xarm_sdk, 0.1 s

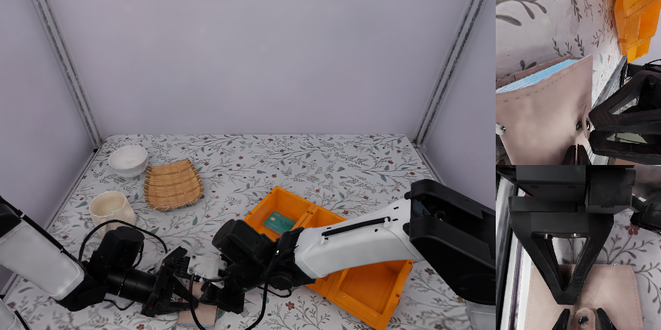R 151 103 43, 5 69 -73, 100 -5 2, 19. L 139 132 31, -7 -89 -45, -4 -45 89, 0. Camera -165 -3 668, 76 3 -65, 3 -100 -2
right.set_servo_cartesian([151.1, 103.3, 43.3, 178.2, -43.4, 88.5])
right.set_gripper_position(182)
left.set_servo_cartesian([138.6, 131.7, 31.4, 116.8, -0.5, -4.6])
left.set_gripper_position(0)

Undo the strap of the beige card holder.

right.set_servo_cartesian([150.3, 97.9, 62.3, 179.9, -54.9, 87.6])
right.set_gripper_position(142)
left.set_servo_cartesian([139.1, 137.6, 16.8, 120.2, 0.9, -3.0])
